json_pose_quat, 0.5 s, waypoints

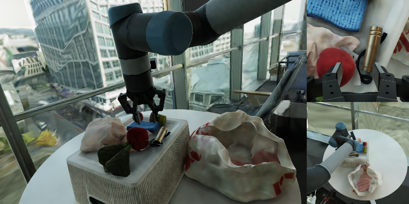R 612 183 250, 15 -14 -98, -65 -76 1, 42. Camera 170 422 471, 81 -49 -33, -55 -82 -12
{"arm": {"position": [0.612, 0.183, 0.250], "rotation": [0.038, 0.934, -0.344, 0.094], "gripper": 0.042}}

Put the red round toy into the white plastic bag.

{"arm": {"position": [0.631, 0.221, 0.247], "rotation": [0.052, 0.874, -0.476, 0.087], "gripper": 0.085}}
